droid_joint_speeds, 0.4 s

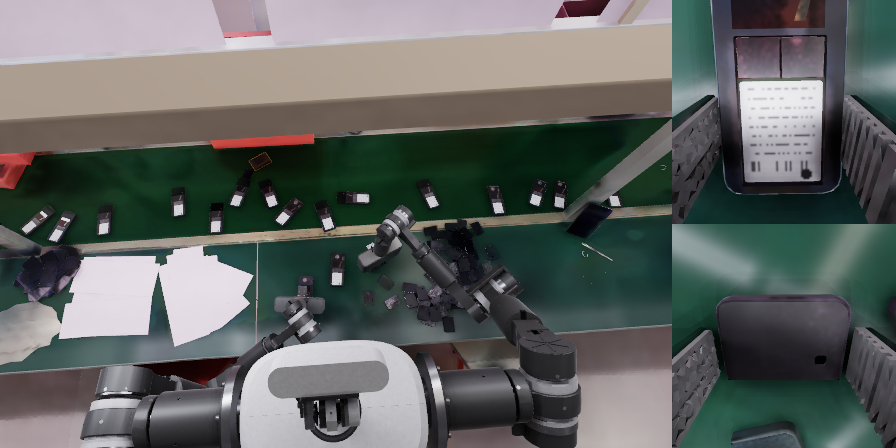R joints -61 81 51 -93 26 109 16, 433 -168 13, 1 1 -100, 43 -90 0, 57. L joints -81 -103 160 -112 29 111 -49, 316 87 19, 27 -4 -96, -12 -99 0, 49. Camera 14 -15 1316, 41 -2 -91, -7 -100 -1

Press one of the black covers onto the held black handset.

[0.00, 0.00, 0.00, -0.01, -0.01, 0.00, 0.00, 0.80, 0.00, 0.00, 0.00, 0.00, 0.00, 0.00, 0.00, 0.91]
